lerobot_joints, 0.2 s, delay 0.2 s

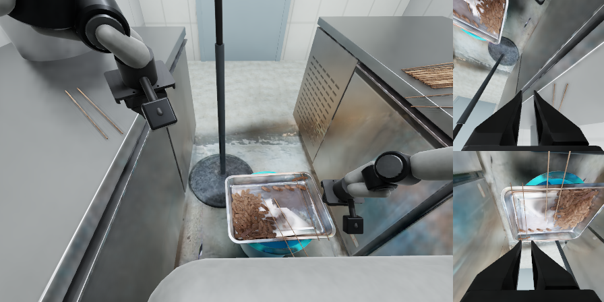R joints -71 59 -105 -96 -70 -15 -22, 398 -259 541, 29 3 -96, -1 100 3, 17. L joints -102 73 -85 -116 -14 -22 -72, 424 217 852, 26 15 -95, -51 86 0, 20. Torso joints 373. Base. Camera 68 59 1094, 70 -1 -71, -1 -100 0
{"right_j1.pos": -70.6, "right_j2.pos": 58.7, "right_j3.pos": -105.2, "right_j4.pos": -96.5, "right_j5.pos": -70.2, "right_j6.pos": -14.9, "right_j7.pos": -21.9, "right_grip.pos": 19, "left_j1.pos": -101.7, "left_j2.pos": 73.4, "left_j3.pos": -84.6, "left_j4.pos": -115.7, "left_j5.pos": -14.2, "left_j6.pos": -22.3, "left_j7.pos": -71.9, "left_grip.pos": 22, "t1.pos": 372.5, "forward.pos": 0.0, "left.pos": 0.0, "turn_left.pos": 0.0}

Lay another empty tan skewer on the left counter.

{"right_j1.pos": -78.3, "right_j2.pos": 64.3, "right_j3.pos": -104.9, "right_j4.pos": -102.3, "right_j5.pos": -62.2, "right_j6.pos": -19.2, "right_j7.pos": -25.7, "right_grip.pos": 19, "left_j1.pos": -101.9, "left_j2.pos": 68.4, "left_j3.pos": -85.7, "left_j4.pos": -121.0, "left_j5.pos": -14.6, "left_j6.pos": -16.2, "left_j7.pos": -70.4, "left_grip.pos": 23, "t1.pos": 372.5, "forward.pos": 0.0, "left.pos": 0.0, "turn_left.pos": 0.0}
